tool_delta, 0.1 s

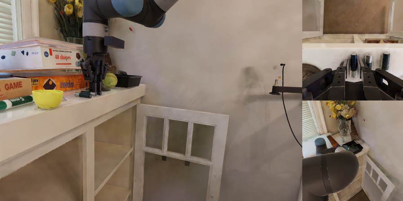R -177 80 621, 0 100 0, -24 0 -97, 21. Camera 103, 1 18 98, 100 -6 0

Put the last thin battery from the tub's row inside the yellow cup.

R512494471500500500494
